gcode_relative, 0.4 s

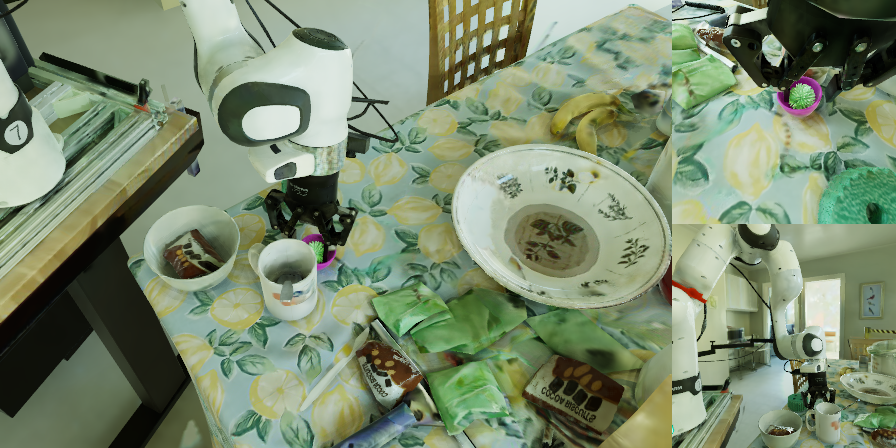R 455 115 30, 3 -21 -98, -99 -17 1, 51. Camera 729 -345 749, -28 57 -77, 90 44 0

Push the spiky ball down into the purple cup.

G91 G1 X4.6 Y6.0 Z22.3 A-0.1 B-0.3 C-0.3 S70.3
